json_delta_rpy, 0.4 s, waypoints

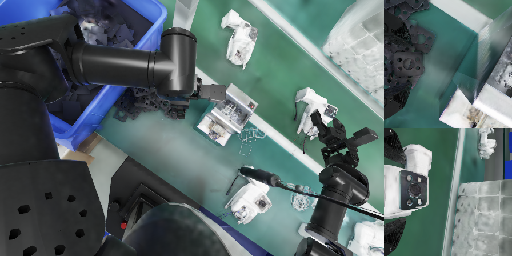R 699 -322 77, 85 23 -48, 26 -97 0, 92. L 343 198 49, 9 -17 -98, -86 -50 1, 62. Camera 162 200 752, 18 -11 -98, 57 -80 20

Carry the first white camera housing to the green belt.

{"right": {"position": {"x": 2.4, "y": 1.8, "z": 4.4}, "rotation": {"roll": 0.4, "pitch": -0.6, "yaw": 0.1}}, "left": {"position": {"x": 1.0, "y": -0.9, "z": 0.3}}}
